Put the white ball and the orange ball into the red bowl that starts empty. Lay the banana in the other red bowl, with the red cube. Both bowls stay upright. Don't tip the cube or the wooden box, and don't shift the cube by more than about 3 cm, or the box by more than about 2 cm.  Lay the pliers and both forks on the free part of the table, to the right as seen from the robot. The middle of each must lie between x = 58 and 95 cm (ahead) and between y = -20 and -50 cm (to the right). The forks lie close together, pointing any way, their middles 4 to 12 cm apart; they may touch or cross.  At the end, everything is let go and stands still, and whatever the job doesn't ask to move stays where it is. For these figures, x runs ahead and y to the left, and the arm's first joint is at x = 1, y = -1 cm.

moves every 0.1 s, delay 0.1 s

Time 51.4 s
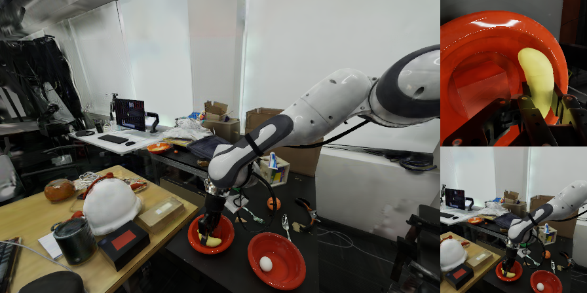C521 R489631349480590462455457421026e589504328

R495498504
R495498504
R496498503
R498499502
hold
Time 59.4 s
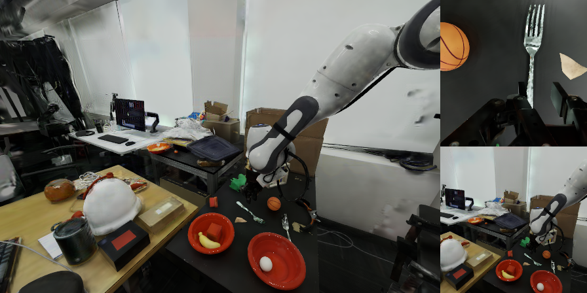C521 R537626394500600500417500444034e594481330

R494530506
R494527506
R494522506
R494520505
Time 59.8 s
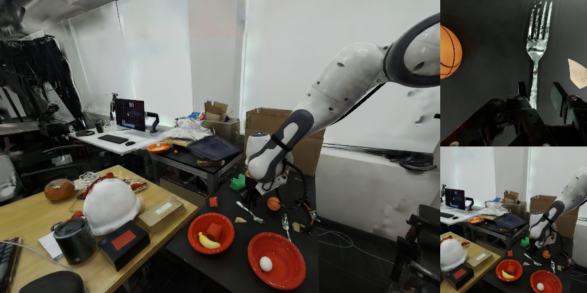C521 R537633394501600500417500444034e594487331

R494517505
R494516504
R495515504
R496514503
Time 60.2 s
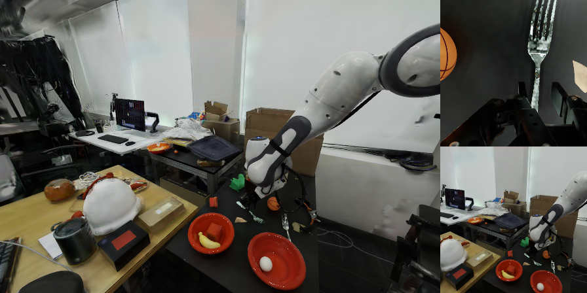C521 R537637394500600500418500443034e593490332

R498514501
R498512501
R498510501
R497507502
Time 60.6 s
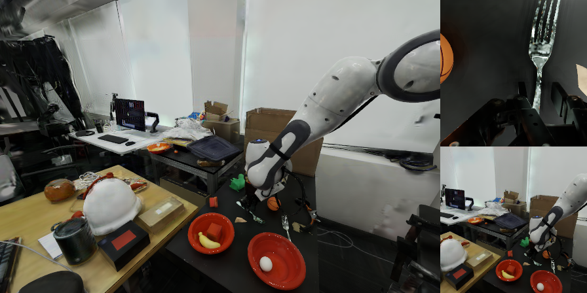C521 R538639394500600500418500443034e593492332

R496505503
R496504503
R496504503
R497505502
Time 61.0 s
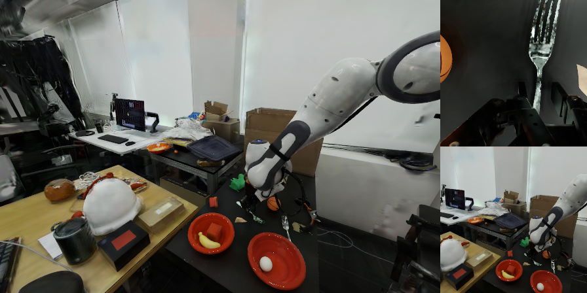C521 R537639394500600500417500444034e593493332

R498504501
R499503500
hold
hold
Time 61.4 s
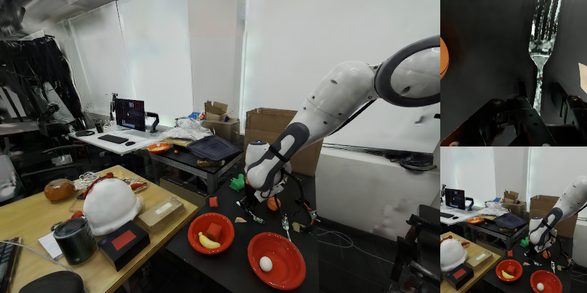C521 R537641395499600500417500444034e593494332

hold
hold
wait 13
R501499499500499499466
R501499499500499499466
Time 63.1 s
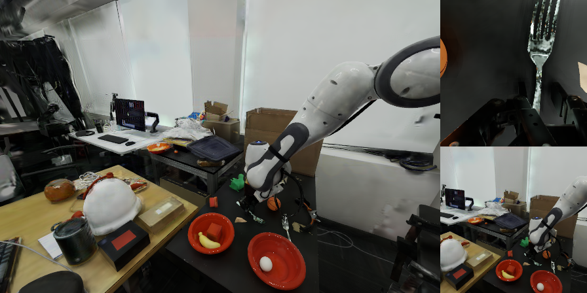C521 R536641395499600500417499444031e593494333

R501499499500499499469
R501499499500499499479
R501499499500499499490
R501499500500499499493
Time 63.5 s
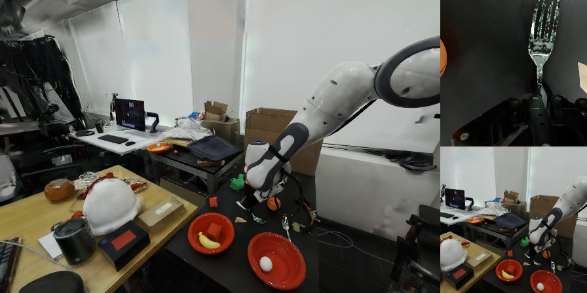C521 R536641395499600500417499444007e593494332

R501499500500499499493
R502499500500499499493
R502499501
R502499501
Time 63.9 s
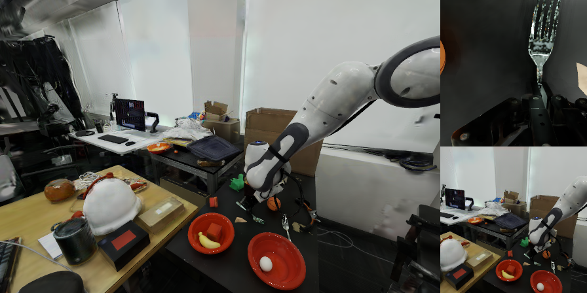C521 R536641394499600500418499443007e593494332

R502499500
hold
hold
hold
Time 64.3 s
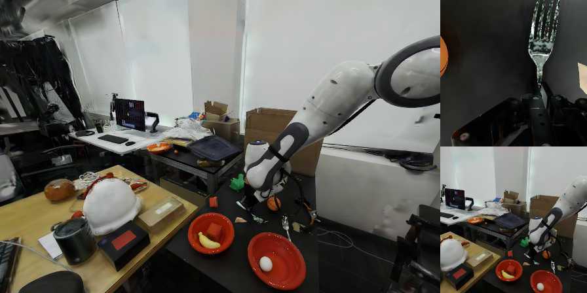C521 R536640395500600500418500443007e593493332

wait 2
R501490500
R500479500
R502461501501498500493
R504446501501496500493
R515442505502492500493
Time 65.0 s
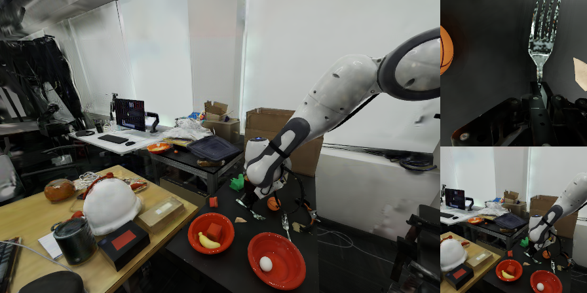C521 R536633396499600501419500442007e594488331

R525443508503489499493
R537458511504486499493
R543472514504485499493
R546488517505484500493
